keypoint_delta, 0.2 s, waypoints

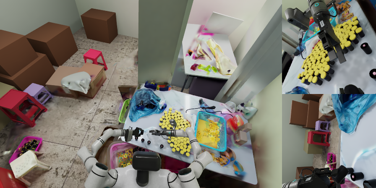R 134 1160 501, -86 47 20, 47 88 -1, 49. L 43 1182 514, 83 50 26, -17 65 -74, 29. Camera 1328, 2 78 63, 100 -3 0

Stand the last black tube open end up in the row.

R500500500498496500502504500 L501512495508474527499508481
